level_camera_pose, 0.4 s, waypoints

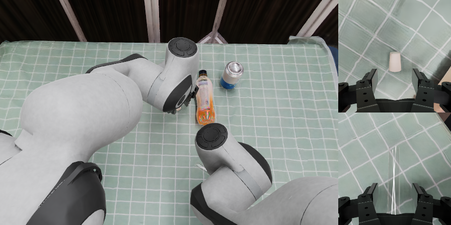R 197 797 70, 32 93 -20, -53 -1 -85, 47. L 46 802 330, 3 100 -5, 83 1 55, 47. Camera 843, 1 93 36, 100 -1 0
R549699267532593480447499415047 L511701332503600495583501555047

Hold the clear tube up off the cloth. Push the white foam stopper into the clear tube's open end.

R549704268532593481447501415047 L511705333503600495583500555047
